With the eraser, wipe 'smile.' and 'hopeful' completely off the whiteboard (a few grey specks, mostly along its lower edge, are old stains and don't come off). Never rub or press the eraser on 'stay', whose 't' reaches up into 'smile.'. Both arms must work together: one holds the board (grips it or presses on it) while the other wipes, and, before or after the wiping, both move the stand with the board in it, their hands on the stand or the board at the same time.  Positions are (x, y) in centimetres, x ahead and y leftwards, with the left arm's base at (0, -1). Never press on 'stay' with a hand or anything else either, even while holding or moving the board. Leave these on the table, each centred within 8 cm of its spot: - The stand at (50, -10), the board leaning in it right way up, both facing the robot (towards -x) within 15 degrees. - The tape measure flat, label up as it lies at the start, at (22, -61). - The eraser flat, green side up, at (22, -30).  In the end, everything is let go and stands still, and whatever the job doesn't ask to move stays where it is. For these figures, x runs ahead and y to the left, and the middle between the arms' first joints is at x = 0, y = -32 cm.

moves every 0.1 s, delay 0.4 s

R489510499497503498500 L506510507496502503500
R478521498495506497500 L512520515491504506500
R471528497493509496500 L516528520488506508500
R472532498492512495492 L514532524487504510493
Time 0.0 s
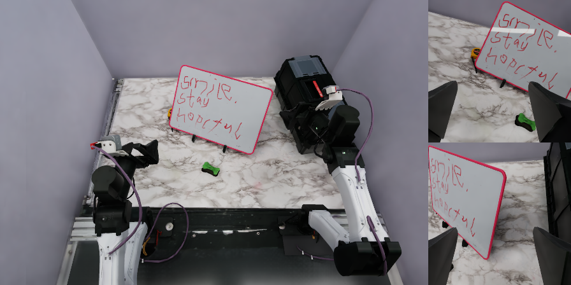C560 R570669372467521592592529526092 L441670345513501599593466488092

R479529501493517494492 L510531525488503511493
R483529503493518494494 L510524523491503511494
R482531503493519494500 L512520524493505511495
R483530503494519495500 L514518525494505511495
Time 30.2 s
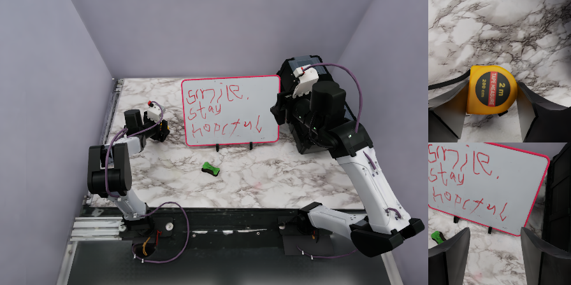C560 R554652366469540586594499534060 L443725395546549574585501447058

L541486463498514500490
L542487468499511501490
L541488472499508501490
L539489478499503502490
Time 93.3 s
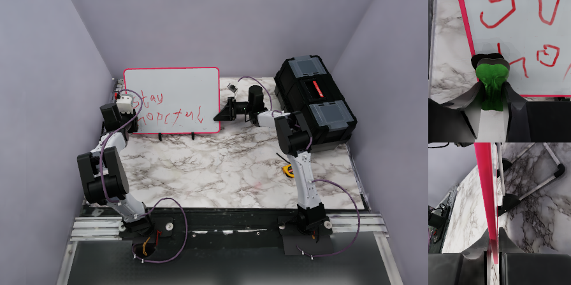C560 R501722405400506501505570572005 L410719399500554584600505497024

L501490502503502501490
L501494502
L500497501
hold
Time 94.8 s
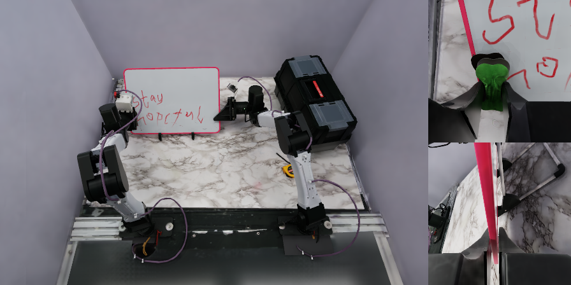C560 R501722405400506501505570572005 L410718403502546589600508494024

L537511498497497498490
L536507498498496499490
L538505497499496498490
L539506497499496498490
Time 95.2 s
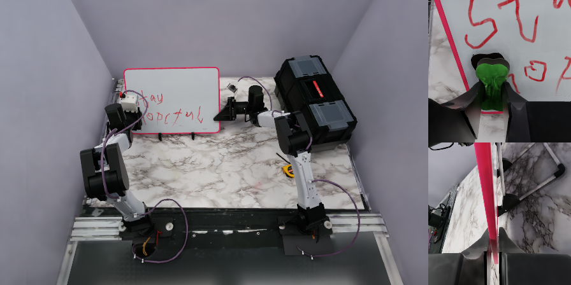C560 R501722405400506501505570572005 L414719404504545589599508491024

L538506497498495497490
L538506497498495497490
L538507497498495497490
L539506498498495497490
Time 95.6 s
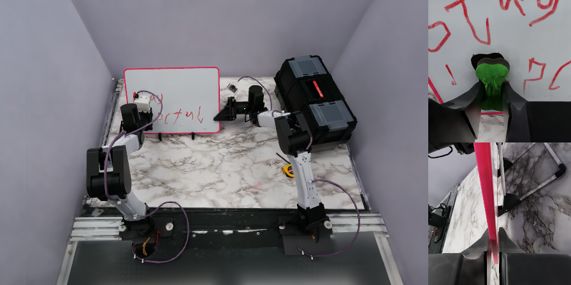C560 R501722405400506500504570572005 L426720404505546589599509490024

L539506499498495497490
L537504501498495498490
L533502504498494499490
L531501507498493499490
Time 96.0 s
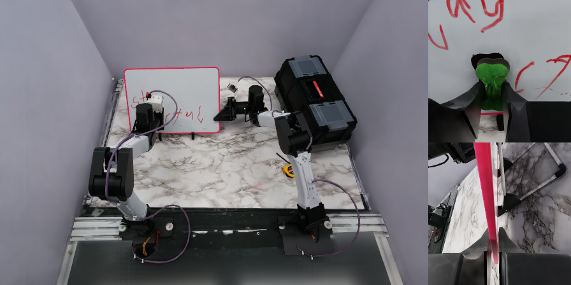C560 R501722405400506500504570572005 L438720404505546589599509490024

L531504507497493499490
L532509503496493500490
L532512500495493500490
L533512500495493500490
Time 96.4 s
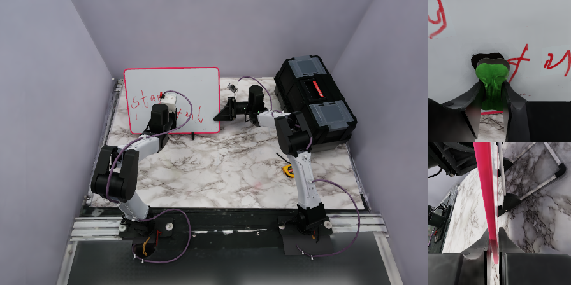C560 R501722405400506500504570572005 L454718404508544589599507488024

L533511500496493500490
L532510500496493501490
L532511500496493501490
L532511500496493501490
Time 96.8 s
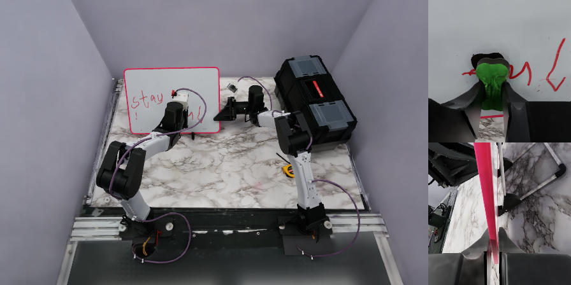C560 R501722405400506500504570572005 L466717405508544589599507488024

L532511500496493501490
L527512499496493502490
L522512499497493502490
L510504489497494502490
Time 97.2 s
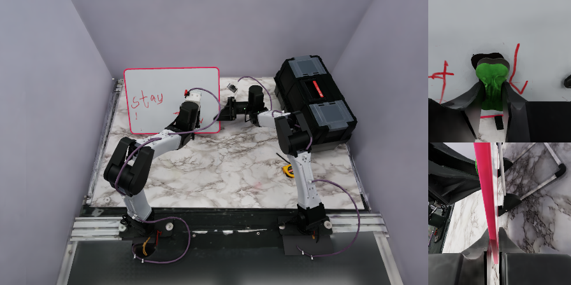C560 R501722405400506500504570572005 L478717404508544589599506488024

L501495480497494502490
L499490468494496503490
L499483458492498503490
L497487464493498503490
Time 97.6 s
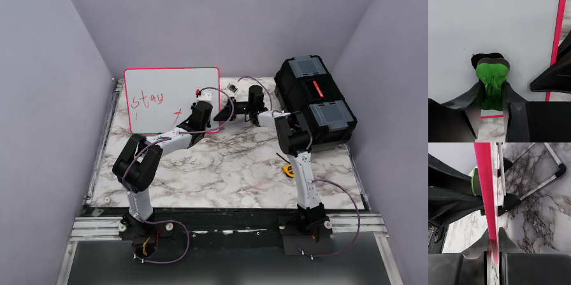C560 R501722405400506500504570572005 L489717404508544589599506488024

L499503461487500505490
L501521458482502508490
L501528461481503509490
L506524457480505509490
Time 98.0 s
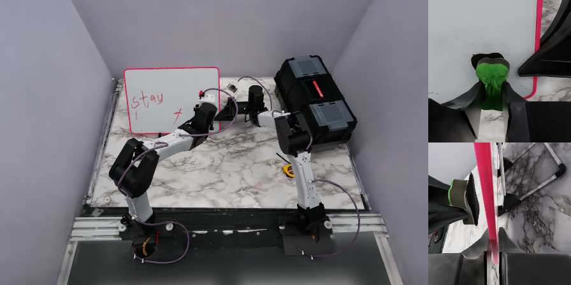C560 R501722405400506500504570572005 L491713398509547588599506487024

L510518456480507507490
L508511463483506505490
L511509460482507505490
L510510457481507506490
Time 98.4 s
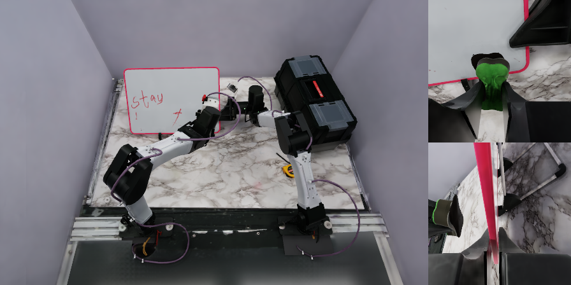C560 R501722405400506500504570572005 L493714387511557581598509481024

L508508463483505505490
L510510458482507506490
L509514456480507507490
L507514461482506507490
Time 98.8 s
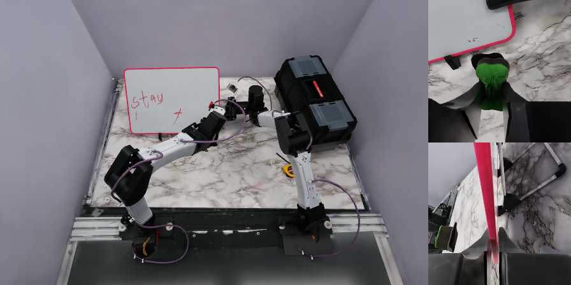C560 R501722405400506500504570572005 L496718378514569571595510472024

L508516459481506508490
L506520460481506509490
L505521461481506510490
L501519469484504509490
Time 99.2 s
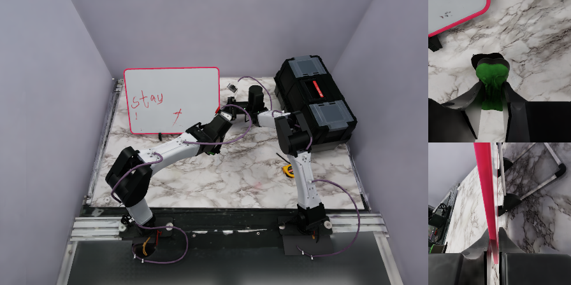C560 R501722405400506500504570572005 L500719368518578559592508462023

L500516473486502508490
L499513476488501507490
L500512477489501507490
L500512478489502507490
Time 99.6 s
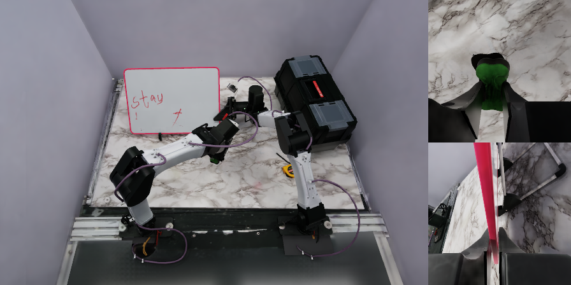C560 R501722405400506500504570572005 L504721357520587545587505451023

L499512480490501508490
L498512482491501508490
L498512483492501508490
L498511483492501507490
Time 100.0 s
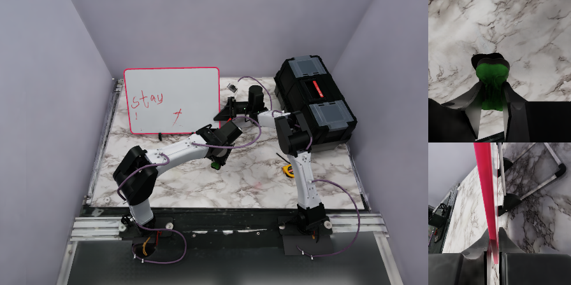C560 R501722405400506500504570572005 L506723352520591537585503448023

L497510485492500507490
L496509488493499507490
L495508490495499507490
L495508491496499507490
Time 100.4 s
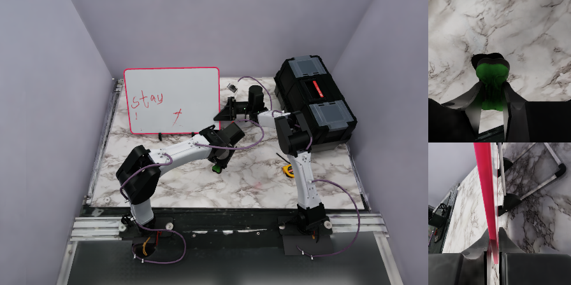C560 R501722405400506500504570572005 L507724348519593531583501445023

L495508492496498506490
L494508492496498506490
L494508493496498506490
L494507493496498506490
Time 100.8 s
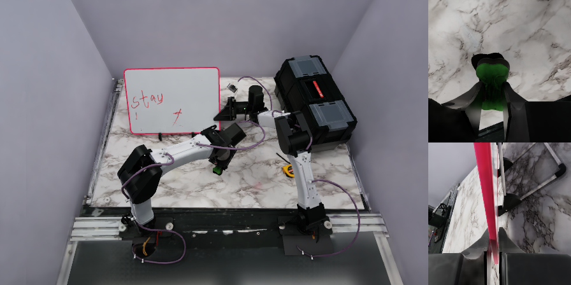C560 R501722405400506500504570572005 L508724347519594529583500444023

L496505495498499505490
L497502498
L497500501
L498499503
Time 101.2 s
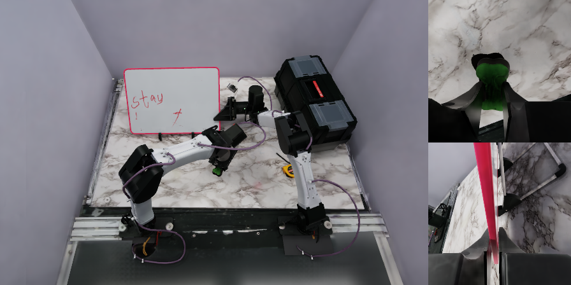C560 R501722405400506500504570572005 L507725346517595527583501444023

L499499503
L500499503
L500499502
hold
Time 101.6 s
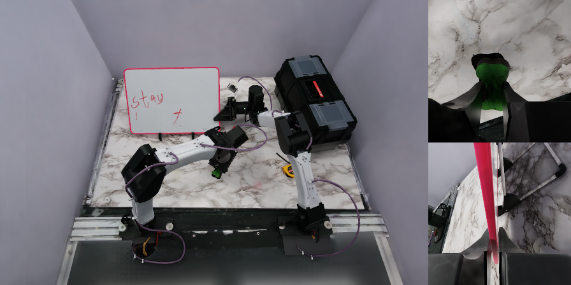C560 R501722405400506500504570572005 L506727344514596525583502444023

hold
hold
L487498507503498498490
L474496514506497497490
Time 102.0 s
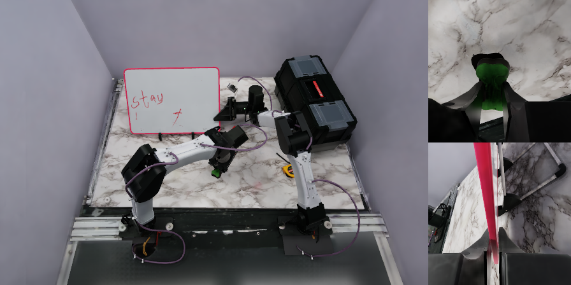C560 R501722405400506500504570572005 L506726345513596526583503445023

L462495520509495497490
L468492518509496497490
L471489521511498496490
L471491521512499496490
L462495521512498496490
L469495518510498497490
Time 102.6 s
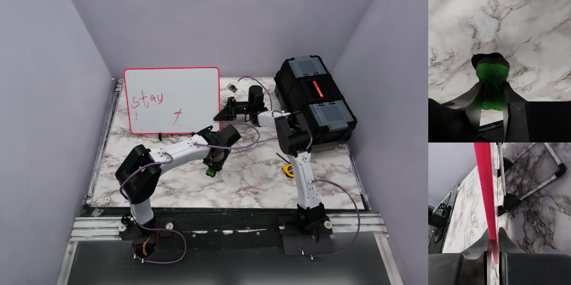C560 R501722405400506500504570572005 L499727347512595528586505449023

L470492521511499497490
L471492522512500497490
L463495523512499497490
L470495518510499497490
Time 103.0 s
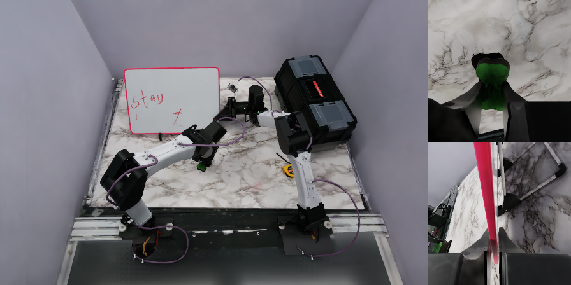C560 R501722405400506500504570572005 L489725353512592537589506455023

L472493519511499496490
L473493520512500496490
L466494522513499496490
L473494518510500497490
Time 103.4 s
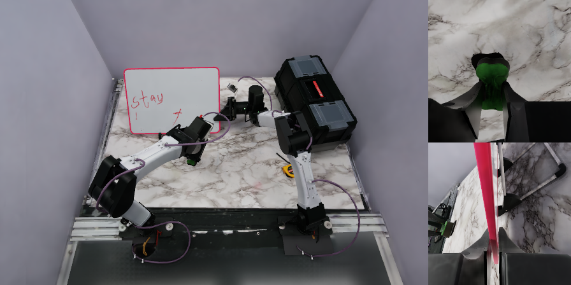C560 R501722405400506500504570572005 L480724358512589544591508459023

L476493519511501496490
L476493520512502496490
L469495521513501496490
L475494518511501496490
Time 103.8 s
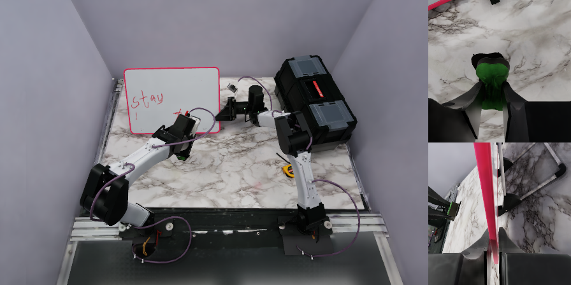C560 R501722405400506500504570572005 L467722364510584553594510467023

L477492520512502496490
L477491521513503496490
L469492523514501496490
L476493518512501497490
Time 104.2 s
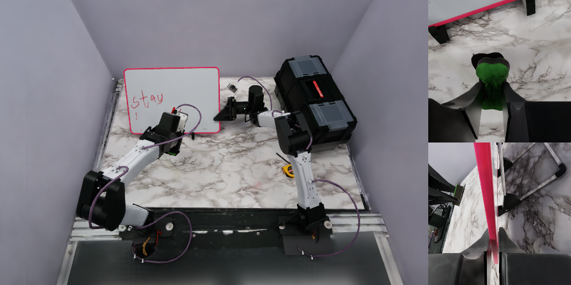C560 R501722405400506500504570572005 L458721369509581559595511471023

L479491520513502497490
L478490522514503496490
L471490524515502496490
L475491520512502497490
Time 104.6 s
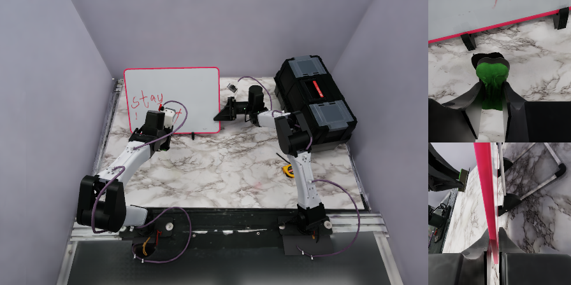C560 R501722405400506500504570572005 L446720375506575566597511478023

L478492520513503498490
L479494522513503497490
L471495525514502497490
L476498520511502498490
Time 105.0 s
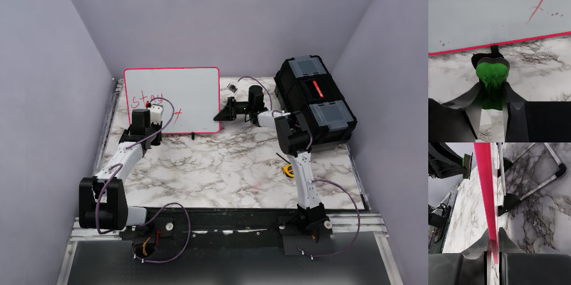C560 R501722405400506500504570572005 L436718380505569573598510484023

L477497520511503498490
L480494521512503498490
L478492522513503498490
L476491521513502499490
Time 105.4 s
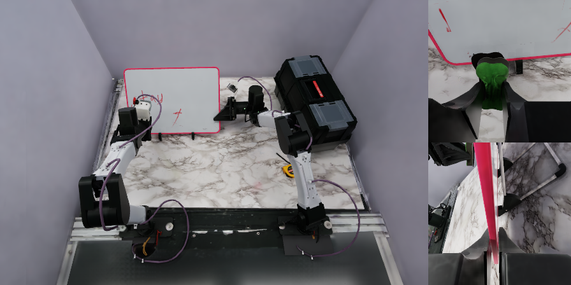C560 R501722405400506500504570572005 L426716386503562578599508490023

L487488519512504500490
L493488520511505501490
L495490520510505501490
L494491521510504501490
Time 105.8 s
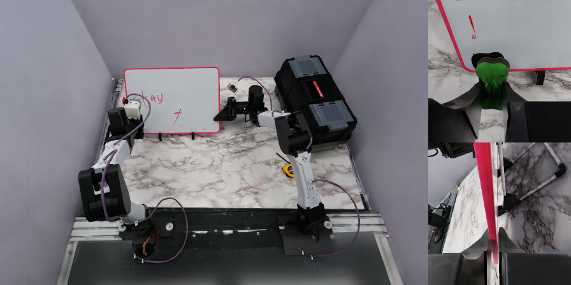C560 R501722405400506500504570572005 L418717389501558581600506494023

L492490520510503501490
L493488519510503501490
L494486519510504501490
L494486518510503501490
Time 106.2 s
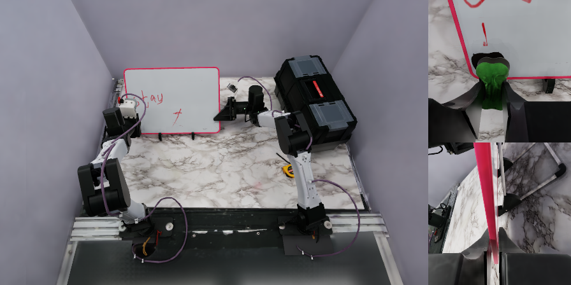C560 R501722405400506500504570572005 L415718392502555583600505495023

L494487518510503501490
L497488515509503501490
L498487513508504501490
L500486511508504501490
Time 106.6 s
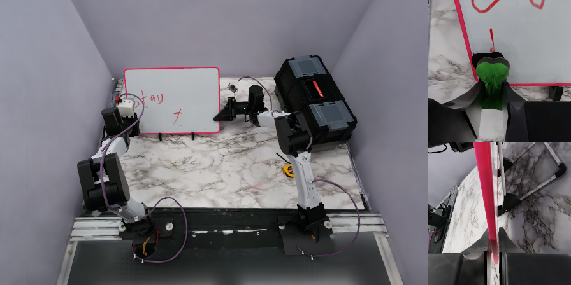C560 R501722405400506500504570572005 L412719395501554584600505496023

L500485511508504501490
L500487510507504501490
L500487509507504501490
L500489508506503501490
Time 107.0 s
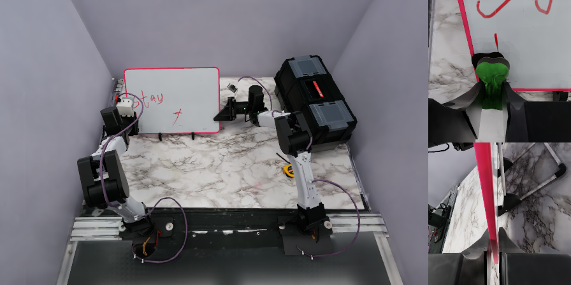C560 R501722405400506500504570572005 L411720396501552585600505496023

L500492506505502501490
L501495504503502501490
L500498502
L500501500
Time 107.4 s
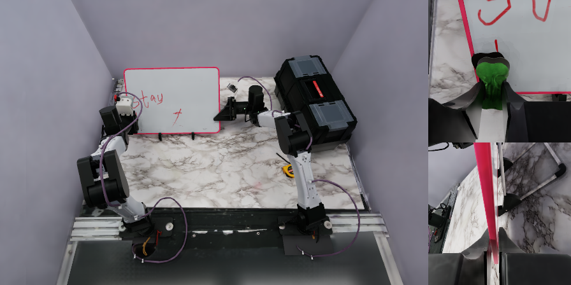C560 R501722405400506500504570572005 L411718398502549587600505495023

L499502499
L499502499
hold
hold
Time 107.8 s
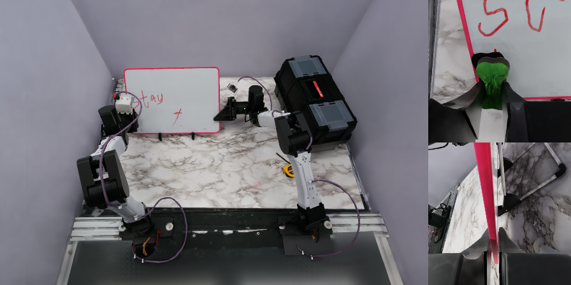C560 R501722405400506500504570572005 L411716399504546589600506493023

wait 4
L500508504
L499515510
L499517513
L500513514
L503503512
L506496511503499501490
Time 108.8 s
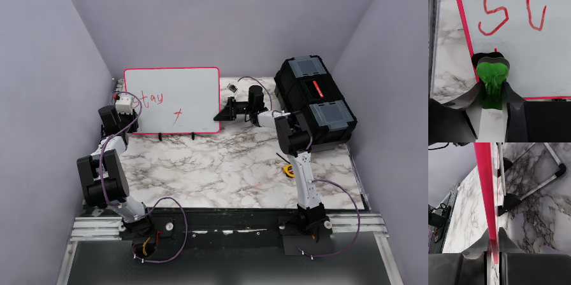C560 R501722405400506500504570572005 L411717400504546588600506493023

L513495509503499501490
L521495508
L531495506
L539497504
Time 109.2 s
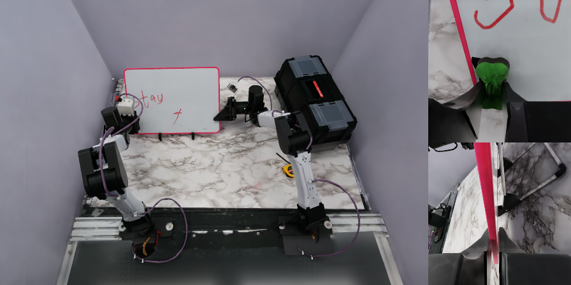C560 R501722405400506500504570572005 L411723402504549587600504493022

L543499500
L545500497500500497490
R499501498 L545502494499499496490
R499501498 L546504492499499496490
